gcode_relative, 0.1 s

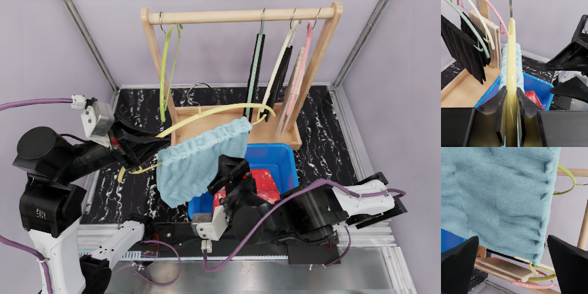R 61 15 434, 62 67 -40, 39 18 90, 85. L 107 147 526, 45 -89 4, -89 -45 7, 11. Camera -165 22 957, 50 0 -87, -1 -100 -1

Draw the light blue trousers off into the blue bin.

T1 G91 G1 X0.0 Y0.0 Z0.0 A0.0 B0.0 C0.0 S85.7
T2 G91 G1 X3.2 Y-1.6 Z0.0 A-0.7 B0.7 C-0.2 S0.0
